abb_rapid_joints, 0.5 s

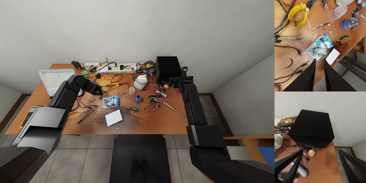R joints -6 7 -1 -87 0 1 35, 613 -268 165, 85 -9 -53, -2 -99 13, 99. L joints 18 -30 -11 69 56 -32 -88, 514 284 125, -4 -44 -90, -48 -78 40, 21. Torso joints 0. Base. Camera 219 26 668, 50 0 -87, 0 -100 0
T_ROB_R: MoveAbsJ [-6.4,7.5,-1.0,-87.0,0.1,0.6,35.5], vmax, fine, tool0;
T_ROB_R: g_MoveTo 99.4;
T_ROB_L: MoveAbsJ [18.3,-29.6,-10.9,68.8,56.2,-32.0,-87.6], vmax, fine, tool0;
T_ROB_L: g_MoveTo 21.2;
Set_torso [0.0];
Set_base [0.0,0.0,0.0];

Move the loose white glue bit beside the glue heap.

T_ROB_L: MoveAbsJ [21.7,-33.8,-25.6,63.4,65.1,-32.9,-85.1], vmax, fine, tool0;
T_ROB_L: g_MoveTo 15.4;
